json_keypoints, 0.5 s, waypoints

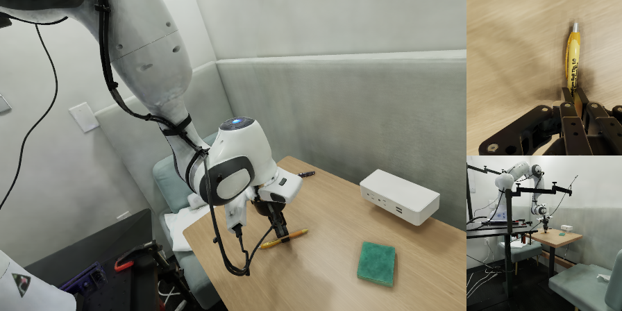R 475 75 16, 0 0 -100, 23 97 0, 9. Camera 379 -368 551, 12 86 -49, 88 -32 -35
{"arm": {"points": [474.4, 75.5, 135.5, 471.2, 61.1, 15.5, 477.8, 89.5, 15.5]}}

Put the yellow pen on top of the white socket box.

{"arm": {"points": [473.5, 75.1, 181.0, 471.4, 65.1, 61.0, 475.8, 84.6, 61.0]}}
